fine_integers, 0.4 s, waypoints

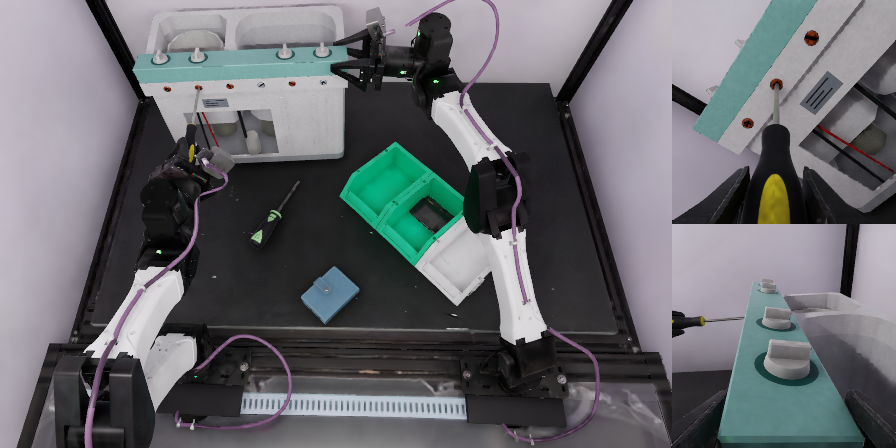R 540 51 311, 4 100 3, 100 -4 -1, 57. L 343 322 267, 99 10 -3, 3 -57 -82, 27. Camera -176 22 955, 47 3 -88, 4 -100 -1
53994,5119,31144,-12255,-11598,-12418,5744,34290,32205,26714,-16919,7702,-15499,2679

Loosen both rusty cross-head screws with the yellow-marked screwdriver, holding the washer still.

53999,5122,31146,-12244,-11588,-12412,5137,34418,31608,27264,-16395,8226,-16289,2422
